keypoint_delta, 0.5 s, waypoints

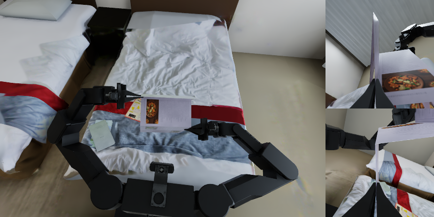R 132 720 384, -100 -6 -2, 0 -35 94, 1. L -74 552 440, 100 3 2, -1 63 -78, 1. Camera 1152, 2 82 57, 100 -3 0

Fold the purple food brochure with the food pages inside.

R502408479500506510501498494 L499510480499498501499505496
